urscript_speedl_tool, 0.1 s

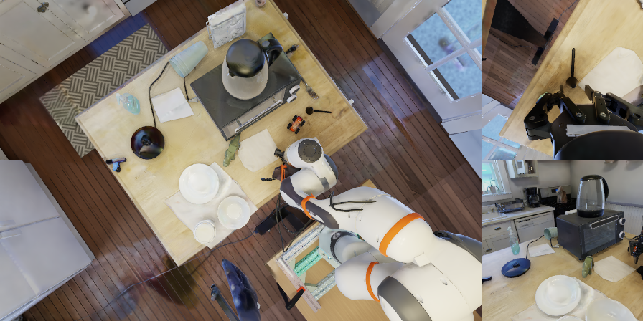R 204 1073 54, 1 100 -1, -95 1 32, 56. Camera 1126, 1 100 4, 100 -1 0

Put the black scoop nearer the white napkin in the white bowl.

speedl(in_tool([0.001, -0.001, 0.050, 0.00, 0.00, 0.00]), a=5)
rq_move(93)
